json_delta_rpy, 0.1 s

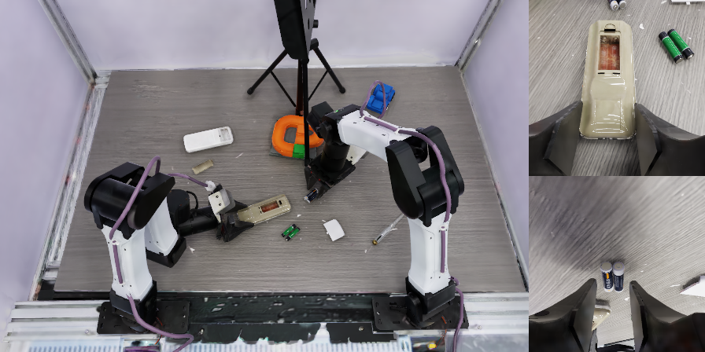R 309 -101 24, -4 5 -100, -77 -64 0, 32. L 241 80 22, 33 -92 -21, -94 -34 0, 49. Camera -177 12 958, 49 2 -87, -1 -100 -3

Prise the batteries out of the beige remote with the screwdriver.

{"right": {"grip": 0.38}, "left": {"rotation": {"roll": -0.1, "pitch": -0.1, "yaw": 0.2}, "grip": 0.35}}
